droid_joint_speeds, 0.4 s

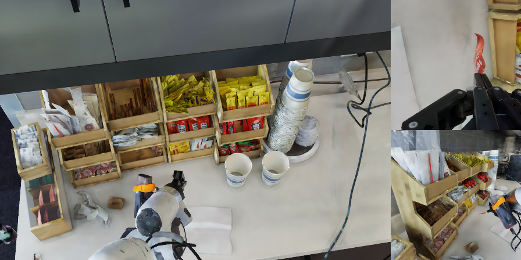R joints -84 -31 104 -156 29 194 110, 534 24 68, 63 -32 -71, 69 -19 70, 3. Camera -90 69 1323, 55 -8 -83, -14 -99 0

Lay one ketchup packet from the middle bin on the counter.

[-0.29, -0.03, 0.31, 0.01, -0.03, 0.15, 0.08, 1.00]
